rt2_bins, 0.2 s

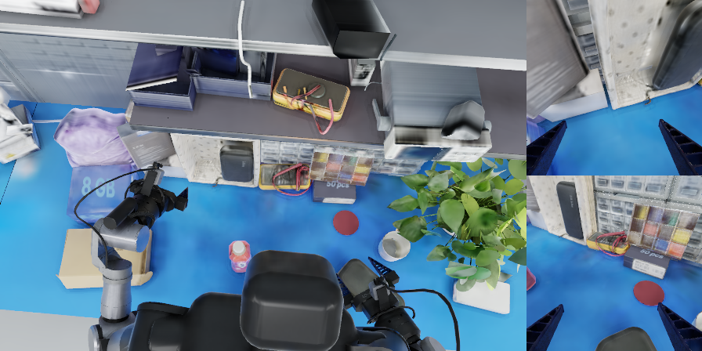R 233 -227 182, 82 48 -32, 51 -86 1, 103. L 437 324 192, 79 -19 -59, -27 -96 -4, 103. Camera -11 15 1320, 40 3 -91, 8 -100 1

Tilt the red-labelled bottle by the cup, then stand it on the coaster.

0 127 137 127 126 128 135 0 128 128 128 128 128 128 0
